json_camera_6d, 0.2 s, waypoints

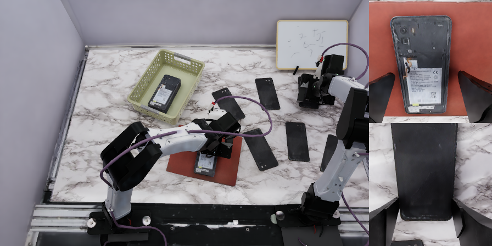R 496 -92 1079, 12 -1 99, 98 16 -12, 76. L 90 95 984, 12 5 99, 98 16 -13, 92. Camera 940, -2 -49 -87
{"right": {"position": [0.496, -0.092, 1.079], "rotation": [0.154, -0.987, -0.033, 0.980, 0.157, -0.121], "gripper": 0.076}, "left": {"position": [0.090, 0.095, 0.984], "rotation": [0.167, -0.985, 0.029, 0.978, 0.162, -0.129], "gripper": 0.092}}

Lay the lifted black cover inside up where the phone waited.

{"right": {"position": [0.496, -0.085, 1.085], "rotation": [0.155, -0.987, -0.035, 0.980, 0.158, -0.119], "gripper": 0.061}, "left": {"position": [0.087, 0.101, 0.991], "rotation": [0.174, -0.984, 0.037, 0.978, 0.168, -0.126], "gripper": 0.092}}
